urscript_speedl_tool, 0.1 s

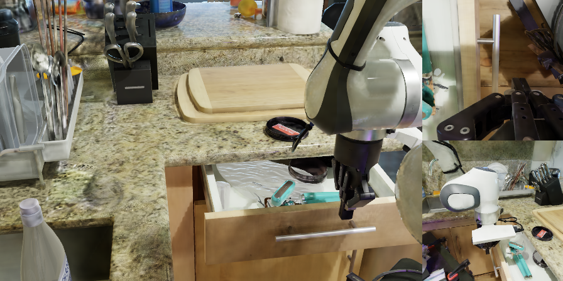R 247 517 660, 0 100 -2, 14 -2 -99, 0. Camera 502, 0 49 87, 100 0 0

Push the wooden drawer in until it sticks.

speedl(in_tool([0.001, -0.043, 0.050, 0.00, 0.00, 0.00]), a=5)
rq_move(255)
